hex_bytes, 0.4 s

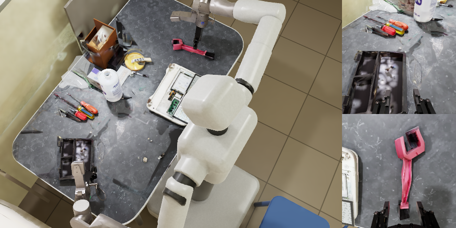R 129 1561 1047, -4 99 -11, 33 11 94, 50. L -357 1562 425, -8 55 83, 100 1 10, 42. Camera 1649, 0 92 39, 100 0 0

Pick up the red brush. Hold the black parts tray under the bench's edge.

78182B8877B571588259479B82F8427C57E781869F
